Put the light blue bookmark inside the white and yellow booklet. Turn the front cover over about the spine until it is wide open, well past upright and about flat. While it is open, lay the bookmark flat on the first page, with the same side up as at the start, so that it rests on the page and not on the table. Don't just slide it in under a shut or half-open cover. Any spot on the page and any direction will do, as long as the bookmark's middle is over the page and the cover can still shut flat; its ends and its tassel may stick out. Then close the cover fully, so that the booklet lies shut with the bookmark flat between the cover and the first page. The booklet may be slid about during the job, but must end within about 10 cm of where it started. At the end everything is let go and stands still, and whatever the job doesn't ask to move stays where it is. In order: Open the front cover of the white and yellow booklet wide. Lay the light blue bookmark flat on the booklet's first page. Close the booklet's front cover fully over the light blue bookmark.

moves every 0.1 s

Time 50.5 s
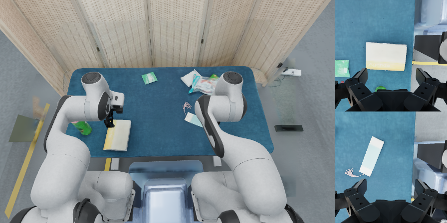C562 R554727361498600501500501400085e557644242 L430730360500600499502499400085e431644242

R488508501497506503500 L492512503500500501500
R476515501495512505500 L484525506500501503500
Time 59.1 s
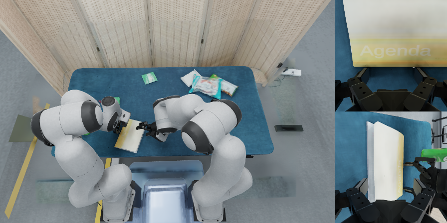C562 R456788365422562504439423517080e534649317 L421803380499600500474500403080e418647317

L493472503499501496500
L493476502499500497500
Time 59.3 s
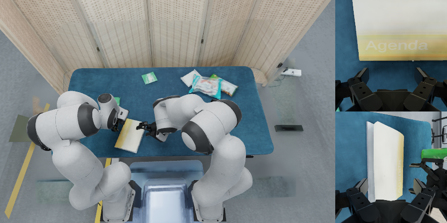C562 R456788365422562504439423517080e534649317 L419797381502600500474500404080e418645313

L498492498
L506506499
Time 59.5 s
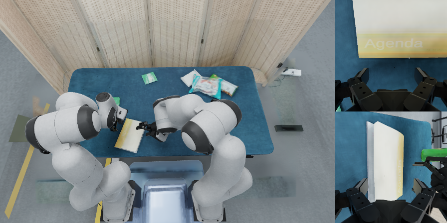C562 R456788365422562504439423517080e534649317 L420796380503600499474500404080e418644311

L503503502
L499498502
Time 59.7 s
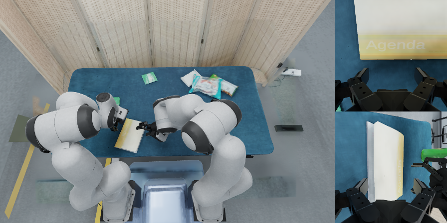C562 R456788365422562504439423517080e534649317 L420797381503600500474500404080e418644312

L499500500
hold
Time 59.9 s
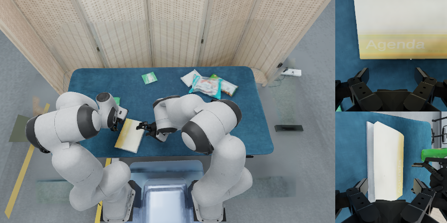C562 R456788365422562504439423517080e534649317 L420797381503600499474500404080e418644312

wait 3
R498504494 L499496502496494498500
R495508488500501501500 L498492503493488496500
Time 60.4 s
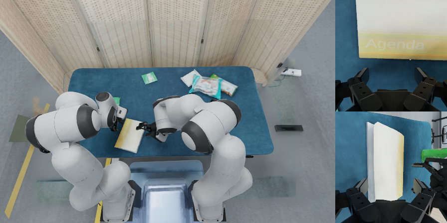C562 R456789364422562504439422517080e534649317 L419796381504600496480497402080e418644312

R494510483 L498488505490486495495
R494509484 L499488505491486496495
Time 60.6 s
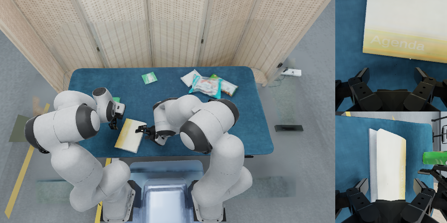C562 R455791360422562504440422518080e533650318 L418794382508599491491491401077e417644311

R497507492 L500489503490485496494
R499507498 L500490504491485495500
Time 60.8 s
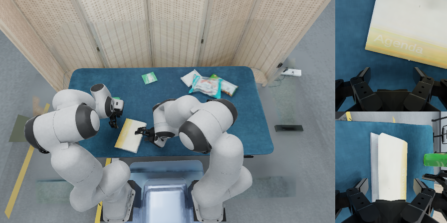C562 R454793358422562504440422517080e532650319 L418791382513598485502485401073e417644312

R500506501 L499490504491486495500
R498504502 L498490505491486495500
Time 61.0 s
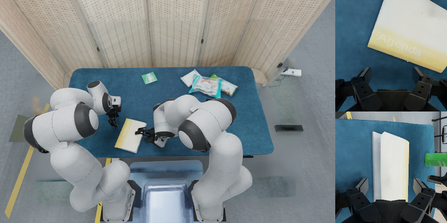C562 R454794359422562504440422517080e531651320 L417790383518597481512478403073e416645312

R498503501 L500489504490486495500
R497503501 L500489505491486495500
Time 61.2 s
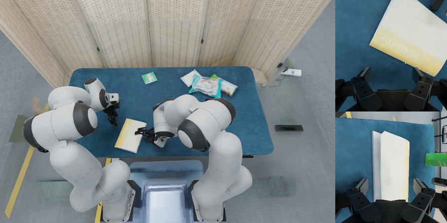C562 R454794359421562504440422517080e531652320 L417787384523594476521471407073e414646313

R497503501 L499490504491486495494
R497502501 L499489504491485495494
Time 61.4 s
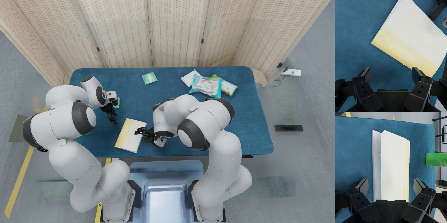C562 R453795359421562504440422517080e531652321 L417785384529592473530465411069e413647314

R497502501 L499489505491485495493
R496503502 L500489505491486495500
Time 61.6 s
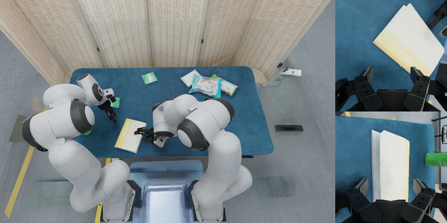C562 R453795359421562504440422517080e531652321 L416783385535589471539458418065e411648315

R495503502 L500489504491486495500
R494503502 L500489505491486495500
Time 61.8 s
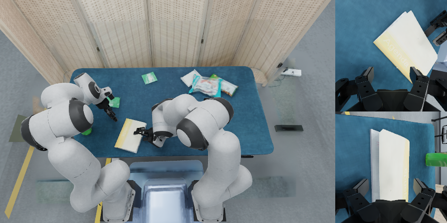C562 R451796359421562504440422517080e530653322 L416781386541586469546451425064e409649316

R493502503 L499488506491486495500
R492501503 L500488505491485494500
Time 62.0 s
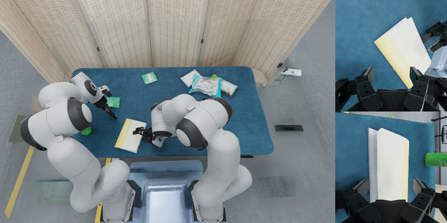C562 R450796360421561504440422517080e529654322 L415779387547582469552445434064e408650317

R492499503 L500489505491485495494
R492498502 L499489505491486495494
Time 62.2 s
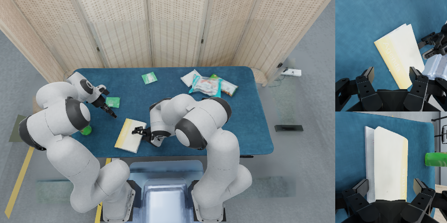C562 R449795360421562505440422517080e529654322 L415777387554578469557439444060e406651318

R492495502 L500488506492486495494
R492493502 L501488506492486494500
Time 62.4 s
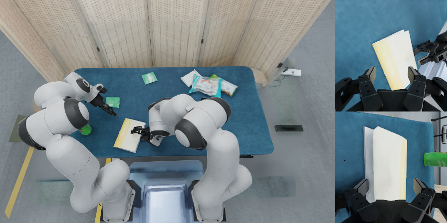C562 R447795361421561505440422517080e529654322 L414775389560575470560434455057e405652318

R494490502 L500488504491486495500
R495488501 L500488505491485495500
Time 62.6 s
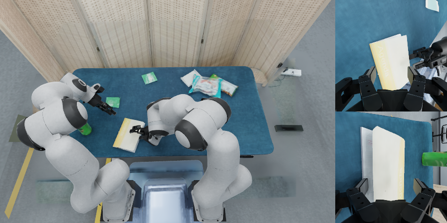C562 R446793361421561505440422517080e529653321 L414773389565571472562429466056e403652318

R495486501 L500488507492485495495
R495484501 L499488505492486495495
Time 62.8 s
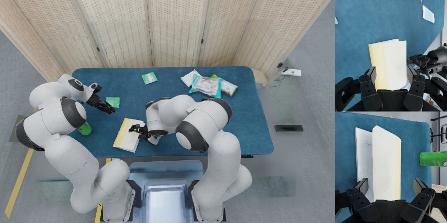C562 R444790362421561505440422517080e529652319 L413771390570567476563426478053e402653318

R496486501 L500493504495492497500
R497489500 L502497503
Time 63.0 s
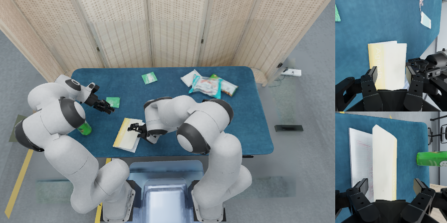C562 R443787362421561505440422517080e530651318 L413770390572565477563424483051e401653318

R498493499 L504499502
R498493499 L503499501
